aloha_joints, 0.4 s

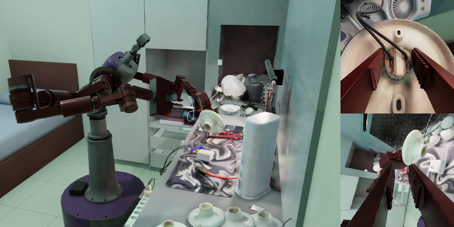R joints 158 20 -102 -118 151 37 23, 534 -394 343, 65 66 -37, 8 -55 -83, 17. L joints -27 96 4 -61 13 -9 -166, 688 -289 219, 23 -96 -16, -23 -21 95, 34. Base. Camera 623 -1656 754, -10 93 -34, 99 10 0
[-0.478, 1.679, 0.074, -1.059, 0.221, -0.149, -2.895, 0.37, 2.764, 0.344, -1.785, -2.053, 2.644, 0.641, 0.398, 0.18, 0.000, 0.000, 0.000]

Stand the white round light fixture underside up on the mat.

[-0.594, 1.627, 0.195, -0.997, 0.427, -0.280, -2.895, 0.00, 2.764, 0.344, -1.785, -2.053, 2.644, 0.641, 0.398, 0.17, 0.000, 0.000, 0.000]
